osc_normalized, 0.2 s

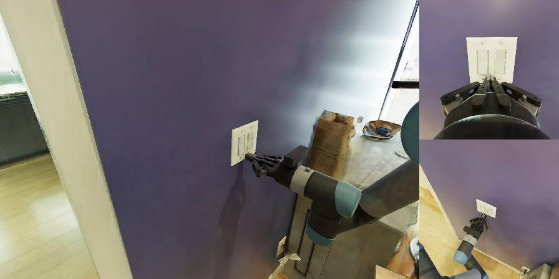R 578 -136 328, 98 -20 -1, -20 -98 -1, 1. Camera 341 439 688, 52 -74 -44, -82 -57 -1

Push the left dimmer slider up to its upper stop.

[0.013, -0.004, 0.001, 0.000, 0.000, 0.000, 1.00]
